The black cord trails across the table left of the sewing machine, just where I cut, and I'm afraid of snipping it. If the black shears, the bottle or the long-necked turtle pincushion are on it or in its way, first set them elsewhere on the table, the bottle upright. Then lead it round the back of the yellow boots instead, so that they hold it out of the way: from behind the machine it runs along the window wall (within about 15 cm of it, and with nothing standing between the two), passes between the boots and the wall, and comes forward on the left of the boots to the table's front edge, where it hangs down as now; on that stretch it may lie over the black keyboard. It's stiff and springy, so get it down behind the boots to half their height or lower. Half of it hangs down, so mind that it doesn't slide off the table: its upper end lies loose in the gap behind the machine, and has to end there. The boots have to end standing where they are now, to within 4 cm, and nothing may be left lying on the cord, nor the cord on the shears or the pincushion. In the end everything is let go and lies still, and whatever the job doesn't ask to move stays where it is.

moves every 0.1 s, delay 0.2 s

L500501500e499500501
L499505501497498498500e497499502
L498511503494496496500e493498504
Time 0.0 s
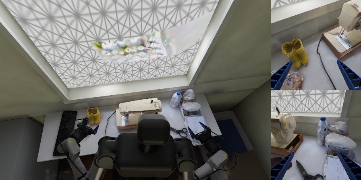C559 R610793345464529589593502537101e580777250 L407793351532559574592500460101e420769250

L497516505491495496500e489498507
L497520505488494495500e486497509
L496523505487493494500e484496511
L494527505485491494500e483495512
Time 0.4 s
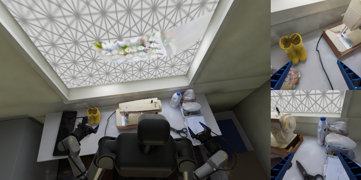C559 R610793345464529589593502537101e580777250 L406798352531565570594491467101e418768252

L492529504484489495500e482494514
L490529503483488497500e482493514
L487529501483486498500e482492515
L484529500483486500500e482491516
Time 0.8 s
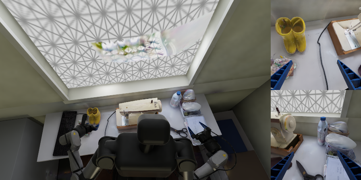C559 R610793345464529589593502537101e580777250 L403810354527577558596477486101e411766257

L482528499484485502500e482490516
L479525498485484504500e483490516
L477522496487485505500e485490515
L476518495489485506500e486489514
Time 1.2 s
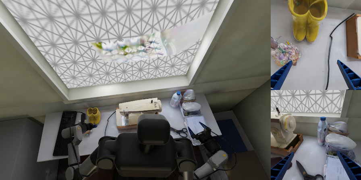C559 R610793345464529589593502537101e580777250 L395823353512591540596479518101e403761264

L475516495490485506500e487489514
L476512496492488507500e489490513
L477509496494489507500e491492511
L481506497495491506500e493493509
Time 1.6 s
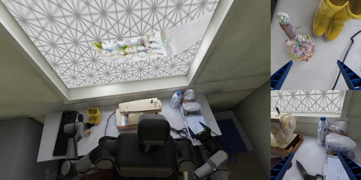C559 R610793345464529589593502537101e580777250 L385830351497596528591491541101e398758269

L486504498496494505500e494494507
L491501499498497503500e497496504
L496500499e499499501
hold
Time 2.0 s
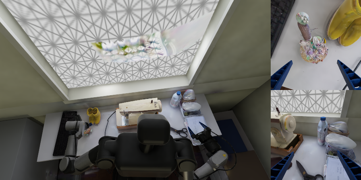C559 R610793345464529589593502537101e580777250 L379832350488597522587499550101e396755272

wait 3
L498505502
L498511503
L500515503
L501512502e496495504
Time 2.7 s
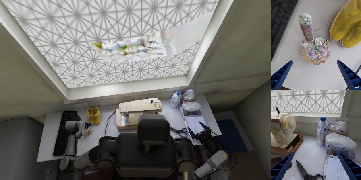C559 R610793345464529589593502537101e580777250 L378833351487597522586500550101e395755273

L500511502e495494504
L498511500
L499511501
L500510502
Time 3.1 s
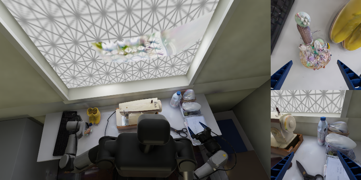C559 R610793345464529589593502537101e580777250 L377837352487597522586500550101e395755275

L500510501
L500509501
L501508501
L501507502
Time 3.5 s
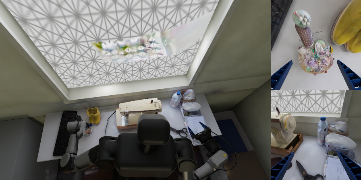C559 R610793345464529589593502537101e580777250 L377841352487597522586500550101e396757276

L501506501
L501506501
L501506500
L501505501
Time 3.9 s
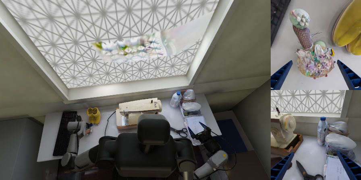C559 R610793345464529589593502537101e580777250 L377844353487597522586500550101e396758277

L500505501
L501505501
L501505500
L501504500
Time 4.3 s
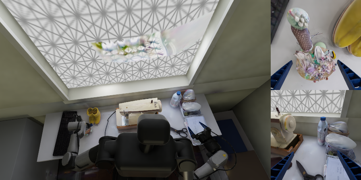C559 R610793345464529589593502537101e580777250 L376845353487597522586500550101e397759278

L501504500
L501505501
L501505501
L501504500
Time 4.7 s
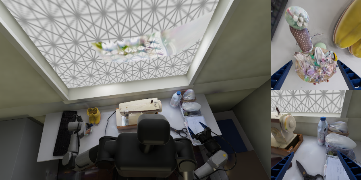C559 R610793345464529589593502537101e580777250 L376847354487597522586500550101e397759278

L501504500
L501505501
L501504501
L501502500500500500462
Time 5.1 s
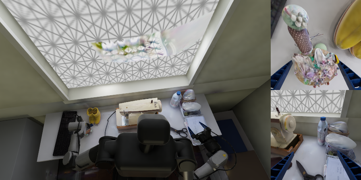C559 R610793345464529589593502537101e580777250 L376848354487597522586500550101e397760279

L501502499500500500462
L501502499500500499476
L502501500500500499487
L501501499500500500487
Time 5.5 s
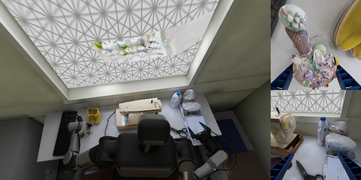C559 R610793345464529589593502537101e580777250 L376848354487597522586500550077e397760279

L501501500500500500487
hold
hold
hold
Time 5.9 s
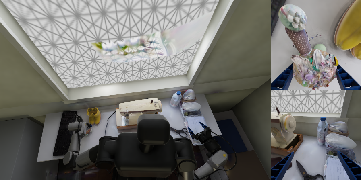C559 R610793345464529589593502537101e580777250 L376849354487597522586500551077e397760279

hold
L500494500
L500488500
L498484500
L497487501
L498487501
L498484501
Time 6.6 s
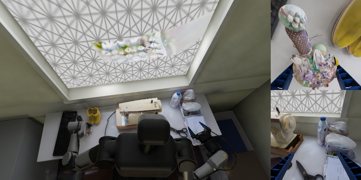C559 R610793345464529589593502537101e580777250 L377845354488597522586499550077e396759278

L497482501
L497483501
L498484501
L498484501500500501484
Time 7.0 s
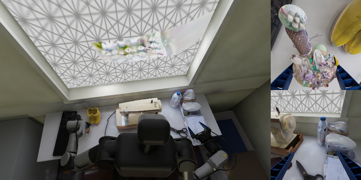C559 R610793345464529589593502537101e580777250 L377839354488597522586499550080e395756277

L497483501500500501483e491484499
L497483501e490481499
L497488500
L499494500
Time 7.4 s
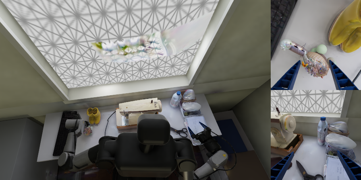C559 R610793345464529589593502537101e580777250 L377833354488597522586499551064e393752277

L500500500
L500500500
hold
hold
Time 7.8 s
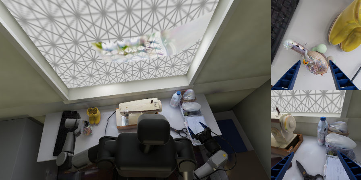C559 R610793345464529589593502537101e580777250 L377832354487597522586500550064e392750277

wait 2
L501499503
L503499505
L505499507
L505500506
L504500506e496492506
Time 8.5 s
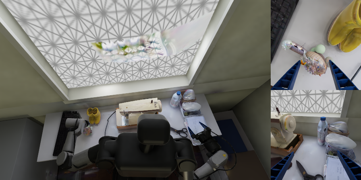C559 R610793345464529589593502537101e580777250 L378832355487597522586500551064e392750278

L504500505e495491506
L502499504
L502499504
L502499504
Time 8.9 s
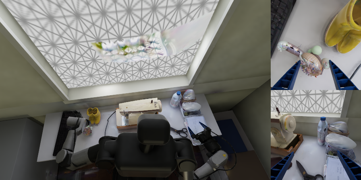C559 R610793345464529589593502537101e580777250 L379832357487597522586500551064e391749280

L502499504
L501499503
L501499503e496493504
L501499503e496492505
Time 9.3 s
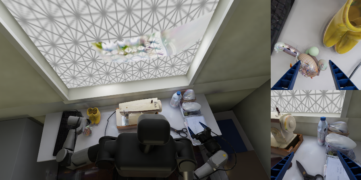C559 R610793345464529589593502537101e580777250 L380832358487597522586500551064e390748281

L501499503
L502500503
L502500503
L501500503
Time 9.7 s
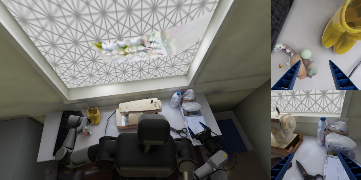C559 R610793345464529589593502537101e580777250 L381832359487597522586500551064e390747282

L502499504
L502500503
L501500502
Le498495503
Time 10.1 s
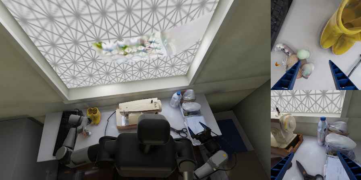C559 R610793345464529589593502537101e580777250 L382832360487597522586500550064e390747283

Le498494502
hold
hold
hold
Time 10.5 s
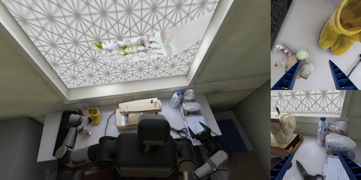C559 R610793345464529589593502537101e580777250 L382832361487597522586500550064e390747284

L492498503501494499500e501503501
L471494505504478497500e506513500
L451493501507460494500e512525499
L445500486506449490500e517532499
L457512469504446485500e520533500
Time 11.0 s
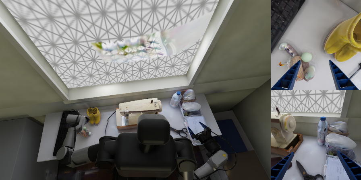C559 R610793345464529589593502537101e580777250 L374830361485596522573496569064e391750284

L476520463502453483500e519529500
L492518472501470487500e513519500
L499507491501488494500e506507501
L500500501501497499500
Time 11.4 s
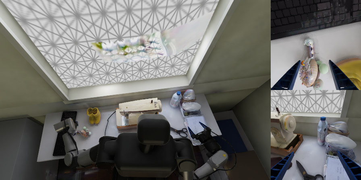C559 R610793345464529589593502537101e580777250 L359836349491598516510485598064e398762283

L500499503
hold
hold
hold
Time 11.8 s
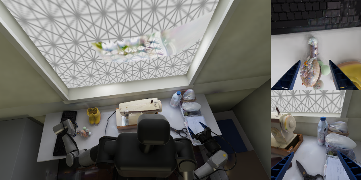C559 R610793345464529589593502537101e580777250 L359837348493598516503484599064e400764283

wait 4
L500506499500500500489
L500512499500500500489
L500515499499500499494
L500511500
L500510501500501500488
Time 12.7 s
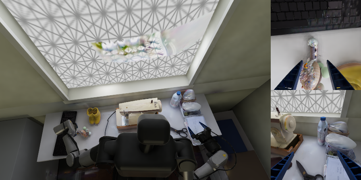C559 R610793345464529589593502537101e580777250 L359840348493598516503484599053e400765284

L500511500500501500488
L501511500500500500494
L500510500
L500509500
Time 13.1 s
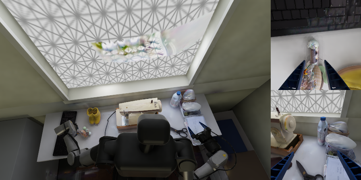C559 R610793345464529589593502537101e580777250 L358844348493598516503484599042e401765285

L500508500
L500507501
L501507500
L501505500
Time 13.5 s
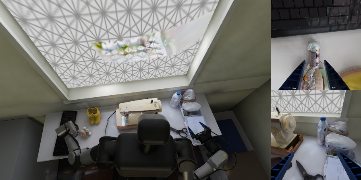C559 R610793345464529589593502537101e580777250 L358847348493598516503484599042e401766286

L500505500
L499505501
L500505501
L501504501
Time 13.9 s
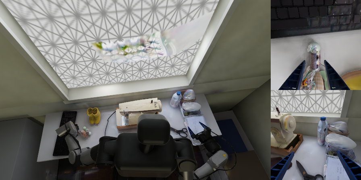C559 R610793345464529589593502537101e580777250 L358849348493598516503484599042e402767287

L501504500
L500504500
L500504500
L500504501
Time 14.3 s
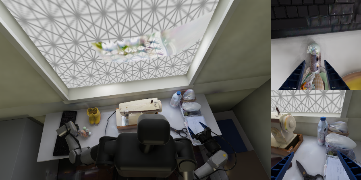C559 R610793345464529589593502537101e580777250 L358851348493598516503484599042e402767288

L500504501
L500504500
L500504500
L500504500
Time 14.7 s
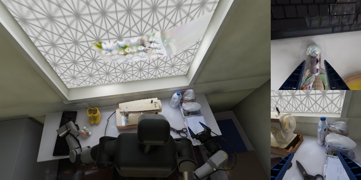C559 R610793345464529589593502537101e580777250 L358852349493598516503484599042e402767289

L500504501
L501503500
L501502500500500500460
L500501500500500500460e503503503
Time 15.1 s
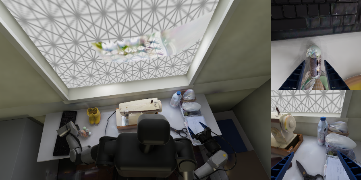C559 R610793345464529589593502537101e580777250 L358854349493598516503484599042e403768290

L500500500500500500474
L501500501500500499480
L501500500500500500480
L500500500500500500481
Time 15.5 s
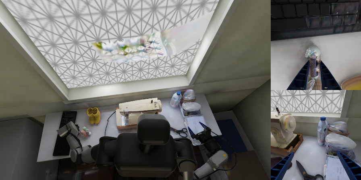C559 R610793345464529589593502537101e580777250 L358854349493598516503484599020e403768290

hold
hold
hold
hold
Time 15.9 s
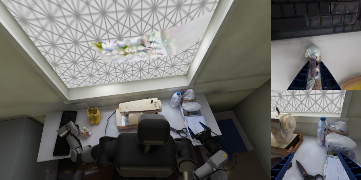C559 R610793345464529589593502537101e580777250 L358854349493598516503484599020e403768290

hold
L500494500
L500488500
L499484500
L497487500
L497488500
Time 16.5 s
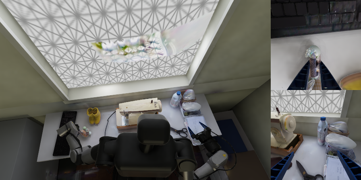C559 R610793345464529589593502537101e580777250 L359850349493598516503484599020e403768289

L498486500
L498483501
L498483501
L498484501
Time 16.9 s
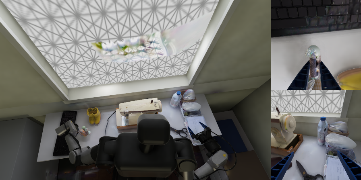C559 R610793345464529589593502537101e580777250 L359845349493598516503484599020e402767287

L498485500
L498484500
L498484500
L498487501
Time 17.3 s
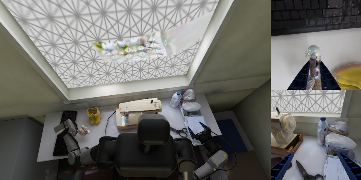C559 R610793345464529589593502537101e580777250 L359840349493598516503484599020e401765286

L498494500
L499498500e496495498
Le496495498
L498498500
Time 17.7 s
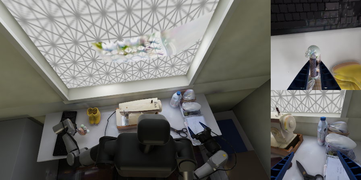C559 R610793345464529589593502537101e580777250 L358837349493598516503484599020e400764285

L499498500
hold
hold
hold
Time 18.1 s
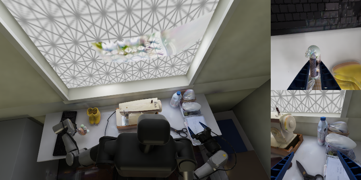C559 R610793345464529589593502537101e580777250 L358837349493598516503484599020e399763284

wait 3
L503500502499502501490e500500501
L511500507499507502490e500500501
L523501513498514503490e501501500
L536502517497521504490e501502500
L549503518497526504490e502502499
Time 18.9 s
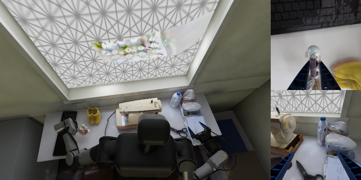C559 R610793345464529589593502537101e580777250 L363836351492598516513486598020e399764284

L563505516497529504490e503503498
L574507510497532503490e503503497
L584507503498534501490e503503497
L589506494498534499490e503503497
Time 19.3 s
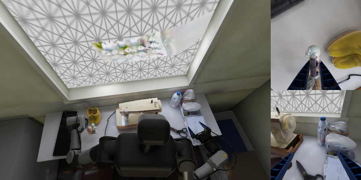C559 R610793345464529589593502537101e580777250 L384838358492599515547490588020e400764284

L590504486498532497490e503503497
L586501479499530496490e503503497
L576498474499527495490e503502496
L564497473499522495490e502502497
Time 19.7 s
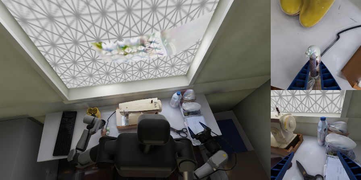C559 R610793345464529589593502537101e580777250 L424839354503599515584489553020e401766283

L547496478500516496490e501501498
L528497485500510498490e501501498
L510499494500504499490e501500499
L502500499
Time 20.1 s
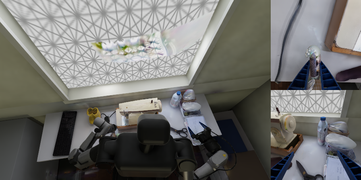C559 R610793345464529589593502537101e580777250 L445838344512598512594484531020e402766282

hold
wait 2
L499506500
L500512500
L501515498
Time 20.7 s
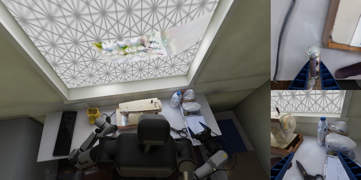C559 R610793345464529589593502537101e580777250 L445838345513598513594484530020e402766282

L501510499e497497503
L501509499e496496504
L499509500
L500510499
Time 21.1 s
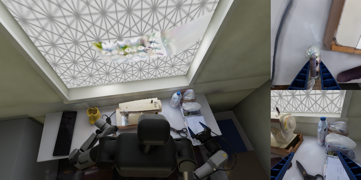C559 R610793345464529589593502537101e580777250 L445842344513598512594484530020e402767281

L501509500
L502508500
L501507500
L501507500
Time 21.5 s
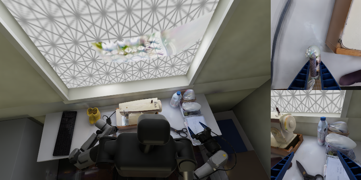C559 R610793345464529589593502537101e580777250 L445846344513598512594484530020e402767282

L501506500
L501505500
L502504500
L502504500
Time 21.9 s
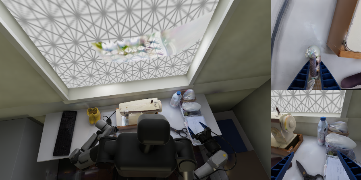C559 R610793345464529589593502537101e580777250 L445849344513598512594484530020e403768282

L502504500
L501504500
L501504500
L501504500
